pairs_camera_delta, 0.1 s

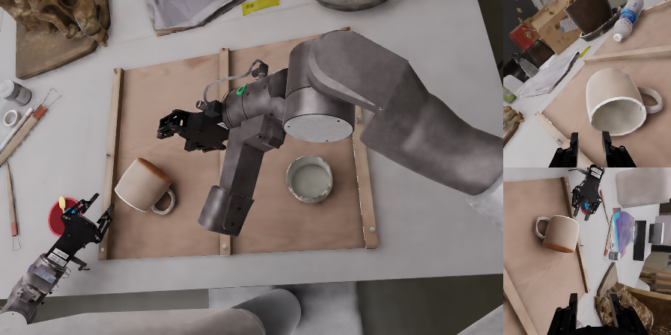R -109 -43 536, -67 12 73, -72 -32 -61, 40. L -305 74 736, 57 -79 23, 75 61 24, 29. Camera 706, -25 -24 -94

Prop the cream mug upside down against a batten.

R: rotation rx=+0.1 ry=-0.1 rz=+0.0 grip=-1 | L: position x=+13 y=-15 z=+1 rotation rx=+0.8 ry=-0.7 rz=+0.0 grip=-1
